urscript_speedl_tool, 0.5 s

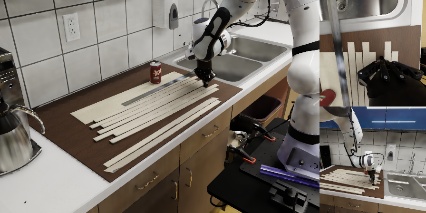R 230 674 1395, 15 98 15, 70 0 -71, 0. Camera 881, 0 50 87, 100 0 0

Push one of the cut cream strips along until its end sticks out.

speedl(in_tool([0.028, 0.010, -0.033, -0.01, -0.16, 0.01]), a=5)
rq_move(142)
